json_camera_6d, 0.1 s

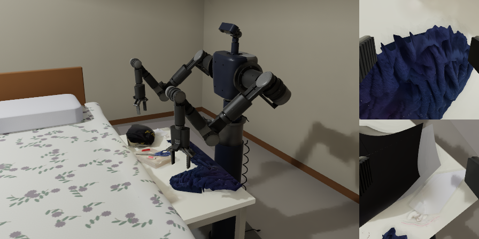R -258 -48 2262, 5 94 34, 42 -33 85, 75. L 5 216 1531, 2 94 35, -86 -17 49, 75. Camera 879, 0 -94 -34
{"right": {"position": [-0.258, -0.048, 2.262], "rotation": [-0.906, -0.100, 0.411, 0.420, -0.330, 0.846], "gripper": 0.075}, "left": {"position": [0.005, 0.216, 1.531], "rotation": [-0.516, 0.313, -0.797, -0.857, -0.165, 0.489], "gripper": 0.075}}

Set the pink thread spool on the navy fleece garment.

{"right": {"position": [-0.258, -0.050, 2.264], "rotation": [-0.906, -0.100, 0.411, 0.420, -0.330, 0.845], "gripper": 0.075}, "left": {"position": [-0.040, 0.202, 1.546], "rotation": [-0.538, 0.261, -0.802, -0.843, -0.194, 0.502], "gripper": 0.075}}
